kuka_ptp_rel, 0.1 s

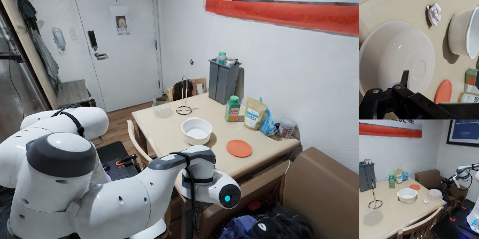R joints -109 70 61 -127 -21 141 -6, 468 -195 149, 37 68 -63, 37 51 78, 88. Camera 56 -615 847, 43 70 -58, 85 -53 0

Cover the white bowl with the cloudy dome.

PTP_REL {A1 0.42, A2 2.50, A3 -0.55, A4 4.25, A5 1.18, A6 -3.92, A7 -2.91}
